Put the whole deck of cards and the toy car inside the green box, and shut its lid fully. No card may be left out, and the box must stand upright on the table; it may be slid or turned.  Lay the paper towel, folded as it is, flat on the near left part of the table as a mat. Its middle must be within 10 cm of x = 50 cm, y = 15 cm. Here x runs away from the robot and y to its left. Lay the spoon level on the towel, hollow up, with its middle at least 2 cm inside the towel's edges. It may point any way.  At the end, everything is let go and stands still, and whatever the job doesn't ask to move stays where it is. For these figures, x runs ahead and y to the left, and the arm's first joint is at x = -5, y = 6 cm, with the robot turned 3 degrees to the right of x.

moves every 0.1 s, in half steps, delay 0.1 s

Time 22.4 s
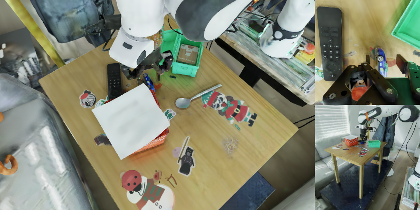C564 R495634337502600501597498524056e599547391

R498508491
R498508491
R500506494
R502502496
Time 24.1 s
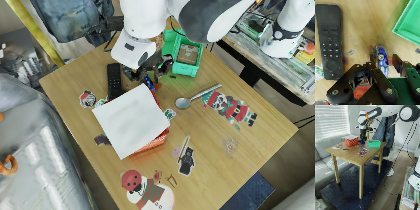C564 R495635336500600499597500523032e600546392

R497500503502498499469
R498500501502498499480
R498500501502498499481
R497500500502498499481
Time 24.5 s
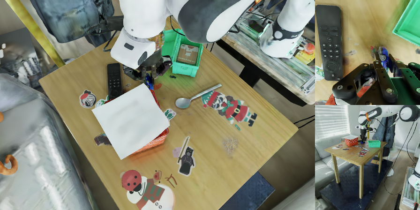C564 R495635336500600499597500522020e600546392

R497480500502498499481
R497462500
R509422511500504500490
R524390521500508500490
R562390552500524500490
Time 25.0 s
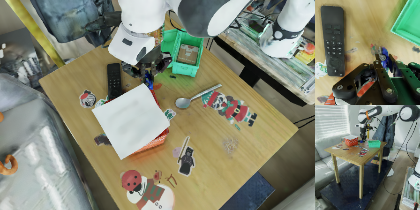C564 R495628337500600499597500523020e602544394

R598398579500542500490
R629432602500554500490
R653464614500558497490
R654492607499554498490
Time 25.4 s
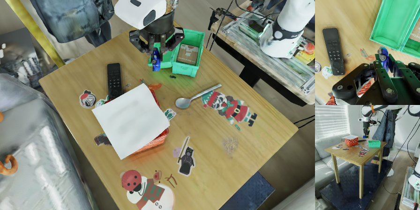C564 R506614348500600501600500502020e611536404

R645510596497550500490
R614518573496540501490
R587522551494532502490
R556518528495520504490
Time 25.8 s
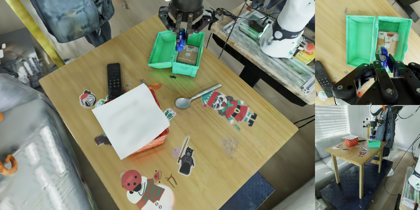C564 R522613361502600502598498482020e624529416

R535516512495514504490
R518514503495508504490
R511512498495506504490
R507510496497506505490
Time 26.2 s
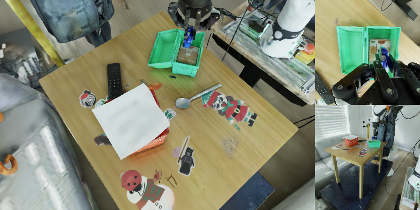C564 R526614363502600501598498478020e628528420

R507508496497506505490
R507506499
R506502500
R503500503
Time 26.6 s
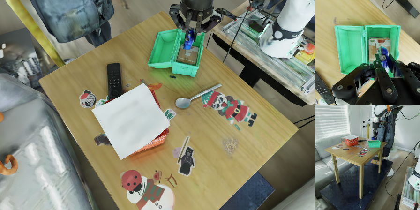C564 R526615362500600500597500476020e629528421

hold
hold
hold
hold
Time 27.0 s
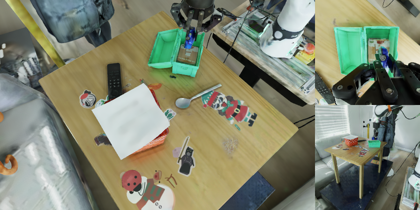C564 R527615362500600500597500476020e629528422

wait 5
R496518498502498499490
R494536500
R494558500
R496572501
R497566500
R498552501
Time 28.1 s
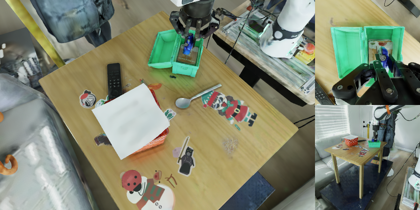C564 R526624362500600501597501476020e628528420

R498530501
R498514501
R498504501
hold
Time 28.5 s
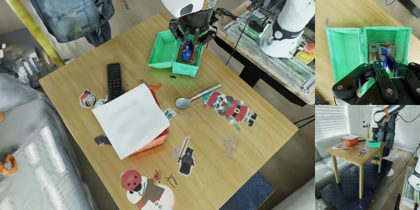C564 R526627362500600501597501476020e627529419

hold
hold
hold
hold
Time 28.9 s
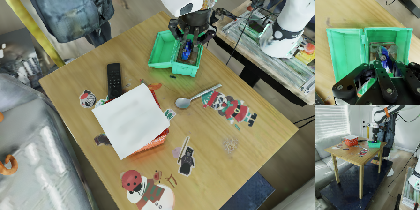C564 R526627362500600501597501476020e627529419

hold
hold
hold
hold
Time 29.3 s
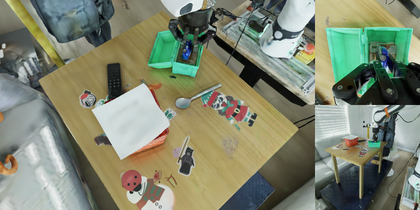C564 R526627362500600500597500477020e627529419

hold
R502500499500500500517
R502500499500500500517
R502500499500500500517
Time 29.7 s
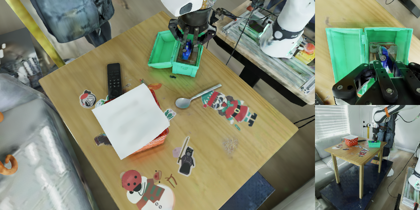C564 R526627362500600500597500477029e627529419

R502500499500500500508
R502478499
R502458499
R496408495
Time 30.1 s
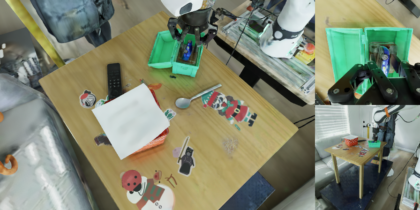C564 R526627362500600500597500477037e627528420

R495364494
R476368476489518481500
R457392460474536464500
R430436441462552448500
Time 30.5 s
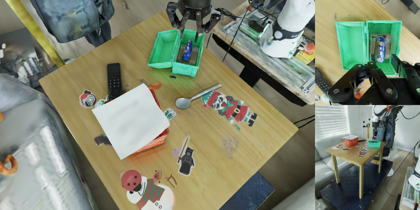C564 R525609358505599491596493471037e625529419

R400474431460562439500
R384498418462564435506
R378508410462564432506
R382508404462562432505
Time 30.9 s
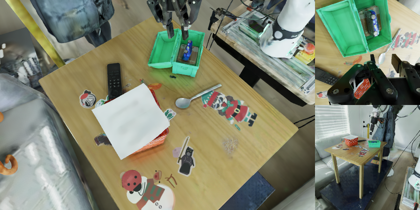C564 R512604348525587458574455451043e610535411

R386500403462560432500
R400494412466554437500
R413490419467548441500
R438488435476536452500
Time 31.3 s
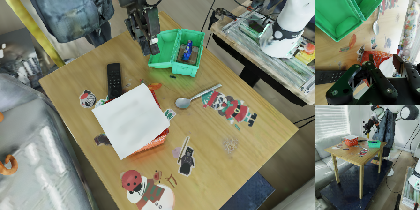C564 R495605336530565430540425447044e592546405

R458488446483526459500
R483486465492514473500
R499486474499504480500
R508486482502500487500
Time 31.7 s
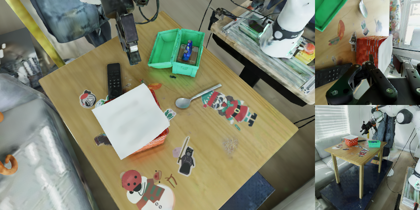C564 R488605331528554421523416451044e586552404

R512488487504498489500
R512490489504496489500
R512492489504496489500
R511496491503496492500
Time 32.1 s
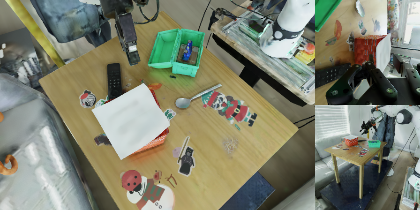C564 R489604330530554421521416451044e585553404

R506500495503498495500
R502504499
R500504503
R501502504
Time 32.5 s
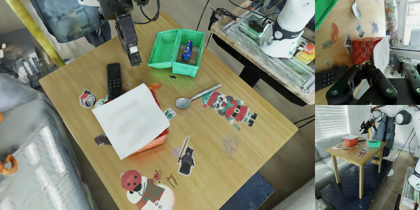C564 R489604329532553422519415450044e585554404

R501502504
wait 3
R505508488
R509518476
R508526464501502502500
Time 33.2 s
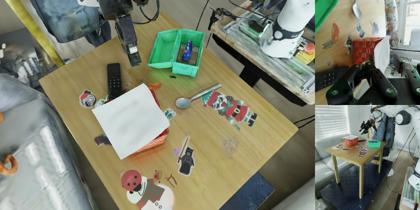C564 R490604328532553422519415450044e584554403

R509534455
R506538455503506503500
R507538457503506503500
R507534462501506504500
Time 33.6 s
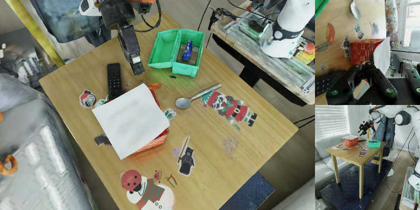C564 R492608322533553422519415450044e584555402

R508532467501506504500
R505526475501506504500
R504522480500506503500
R501516489500506503500
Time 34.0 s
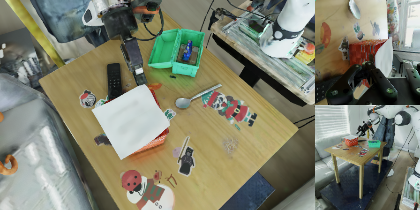C564 R493610318533554423519416450044e585555400

R499512493500506503500
R498510494500506506500
R498508494500506506500
R498508494498506504500
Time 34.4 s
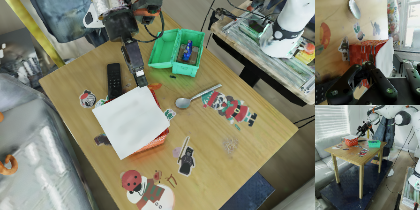C564 R493611318533554422519416449044e585555400

R499508496498504504500
R502506496
hold
R503496500
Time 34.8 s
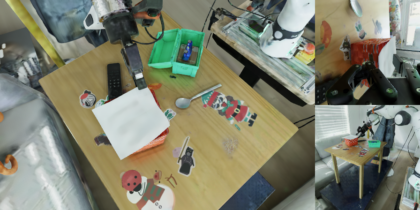C564 R492613317531555422519416449044e586554399

R503492500
R501492502
R500496503
hold
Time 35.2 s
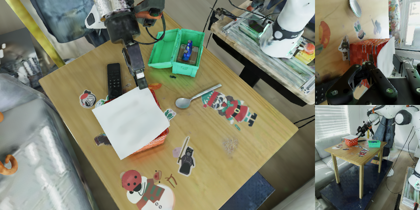C564 R493612317530554422520416450044e586553400

hold
hold
hold
hold
R499502498502500499460
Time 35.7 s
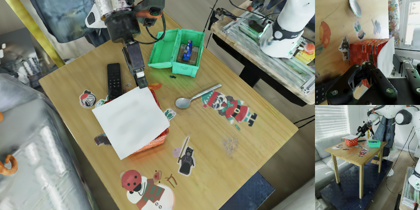C564 R493612318530554421520416450044e587553400

R499502498502500499460
R499502498502500499461
R499502498502500499471
R499502498502500499481
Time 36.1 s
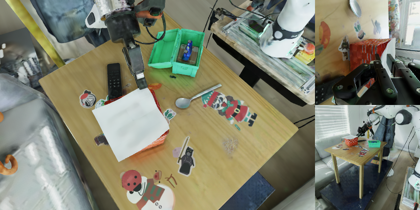C564 R493612317530554421520416450010e587553400

R497502500502500499491
R497502500502500499491
R497502500502500499491
R495482504
R492462509
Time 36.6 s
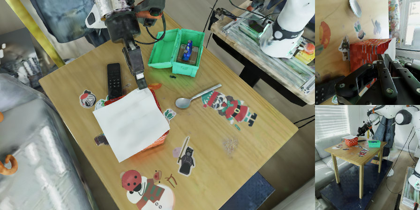C564 R493612317530554421520416450010e587553400

R492432515
R496408522
R507380526506498500491
R516362531513498502491
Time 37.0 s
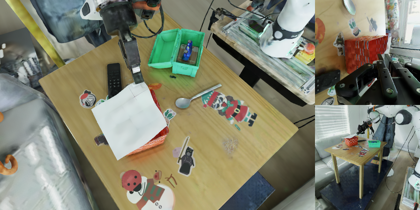C564 R491602318529554421520416450010e587552401

R535350528520498504491
R549346523525498505491
R584374501522498504491
R610406480518500503491
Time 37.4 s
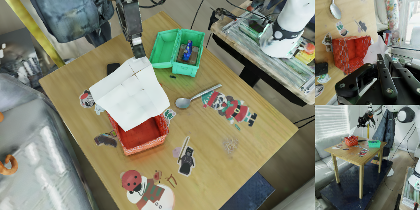C564 R495580320527561425523421443010e593547403

R636450461514500501491
R649482452510500499491
R656500451507502499491
R662508451507502499491
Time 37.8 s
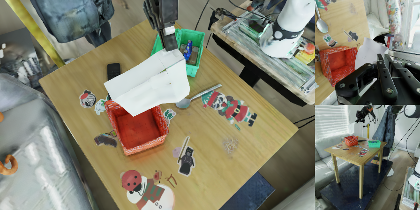C564 R513572311527565429524424440010e605539404

R665520454506502500491
R663532456506502500491
R644562467
R625588479
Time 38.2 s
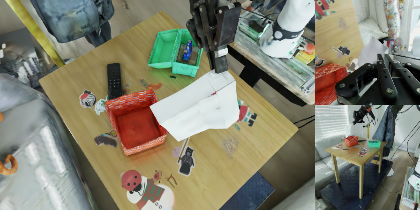C564 R533574300528565430524424439010e617533408

R597598492
R578596498
R559572504
R546550505500498506491
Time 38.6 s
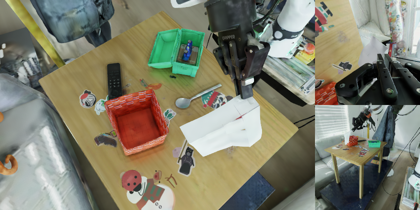C564 R544588297528567431521426437010e623530411

R533524508498498507491
R525508507498498507491
R519498507497498505491
R518496505497498505491
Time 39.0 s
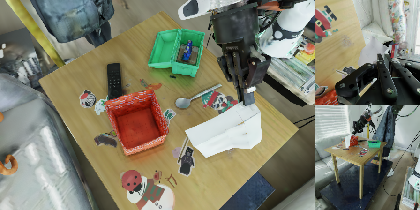C564 R546591297527567431521426436010e625530412

R517498504497498505491
R517500504497498505491
R515498502
R511498504
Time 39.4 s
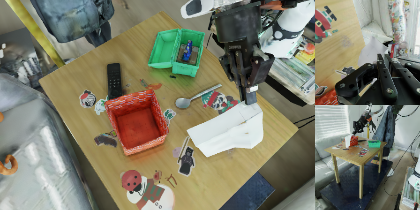C564 R548591297526567431523426437010e626529413

R504498502
hold
R496500501
R494502500
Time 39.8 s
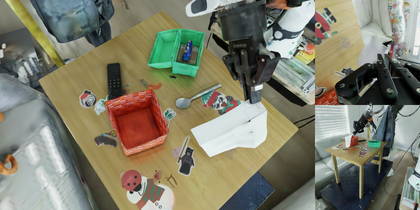C564 R549591298526567430524426437010e627529414

R496502498
hold
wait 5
R502514511
R508524522503498500491
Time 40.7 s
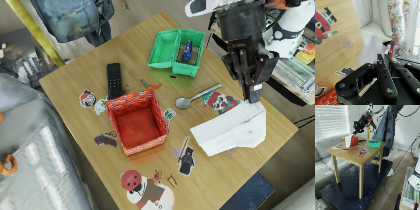C564 R549591298526567430524426437010e627529415

R520548547506498500491
R532564567507500502491
R542574585508500503491
R549574595507500505491
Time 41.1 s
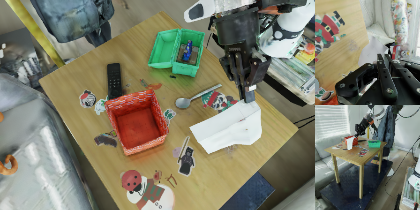C564 R550600303527568432523427436010e628529416

R553574600508500506491
R554574601508500506491
R552576593509500508491
R549576587509498508491
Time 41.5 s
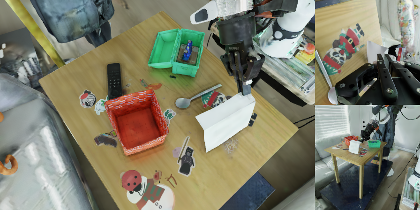C564 R556612315526570434524429434010e633528422

R542576575511498506491
R535574565511498506491
R526570554511498506491
R522564547511498506491
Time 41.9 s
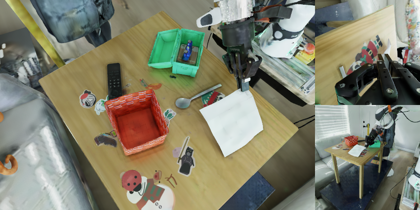C564 R561624323525573437525432431010e636527425

R517550535508498506491
R514538528508498506491
R510520521505498506491
R508508515504498505491
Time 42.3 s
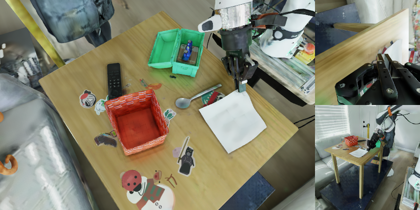C564 R562631327524575439525434429010e636527425

R506500510
R507498508
R507498508
R507498508
R507498508
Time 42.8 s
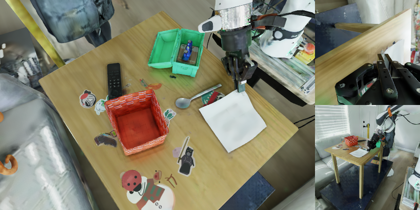C564 R562632327523576439526435429010e636527425

R507496505
R505498503
R503498500
hold
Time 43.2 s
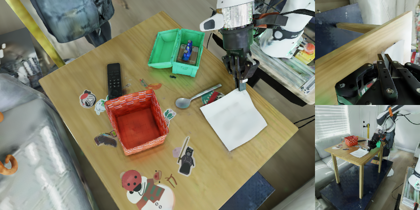C564 R563631328523577440528436429010e637527426

hold
hold
hold
R498502501502502499514
R498502501502500499513
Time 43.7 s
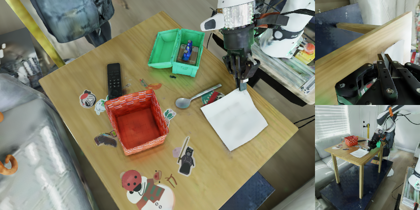C564 R563631328523577440528436428010e637527426

R500500500500500500513
hold
R494488511
R487474525
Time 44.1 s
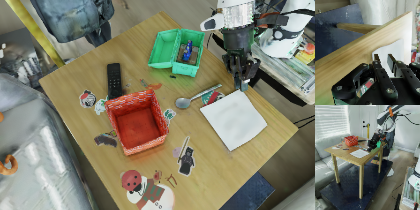C564 R563631328523577440528436428023e637527427

R460460521517496507500
R435448514532494512500
R400442489555488521506
R373444467573484529506
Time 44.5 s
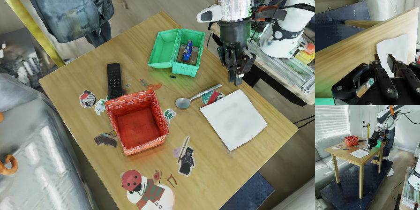C564 R555625333517586452534449421024e636527425

R363458453579484529508
R363474444578486525500
R384494453561490515500
R405502464548492509500
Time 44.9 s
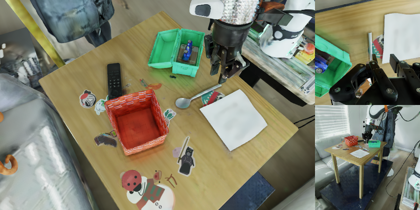C564 R538617327501599487546488412032e628529415

R436508479531496502500
R465504491519498497500
R486502496510498494500
R497500500508498493500
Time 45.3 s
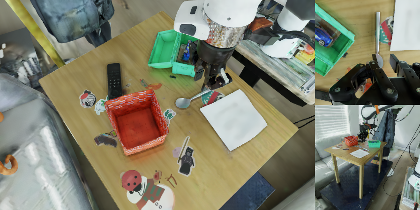C564 R530618324498600498547499412032e621532406

R503500503508498493500
R503502503505498493500
R501504502505498493500
R500504500
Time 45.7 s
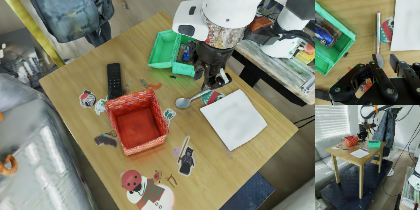C564 R531617324499600500547500412032e619533405

R497504500
hold
hold
hold
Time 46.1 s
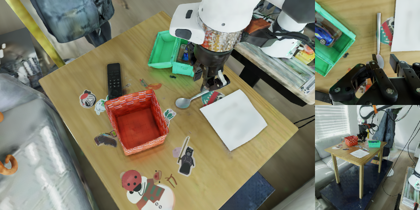C564 R530618324501600501547501412032e618533403

R503498500
R503498500
R504514502
R504532502
R506562500
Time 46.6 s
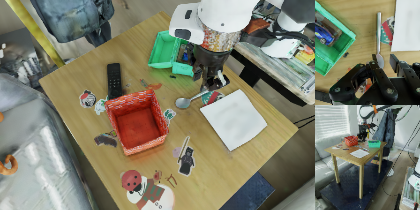C564 R530619324501600501548501412032e618534403

R506588500497498503500
R502596499495498504500
R502592499495500504500
R500568500495500504500
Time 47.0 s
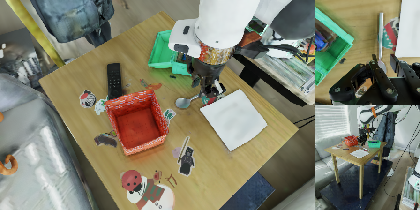C564 R531630325502600502548501412032e616534402

R499548498495500504500
R499526498495500504500
R500514497494500505500
R500508497494500505500
